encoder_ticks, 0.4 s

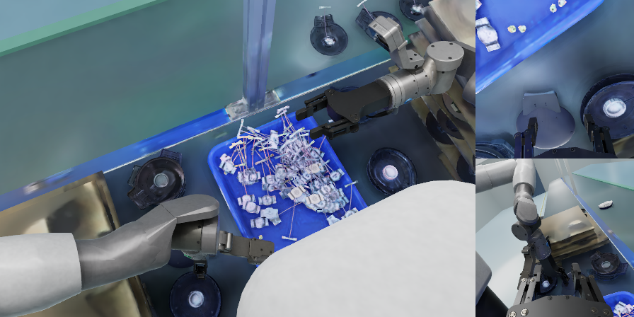R joints 21 69 -45 -94 74 -1 71, 328 -142 316, -1 100 0, 94 1 -34, 40. L joints -82 32 122 -119 -22 55 -37, 241 100 61, 0 -1 -100, -88 48 0, 64. Camera 113 81 895, 33 -14 -93, -40 -92 0
2283,2833,1538,973,2885,2034,2855,40,1114,2414,3437,693,1801,2674,1622,64

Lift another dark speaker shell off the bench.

2283,2833,1538,973,2885,2034,2855,41,1128,2377,3397,758,1774,2684,1612,64
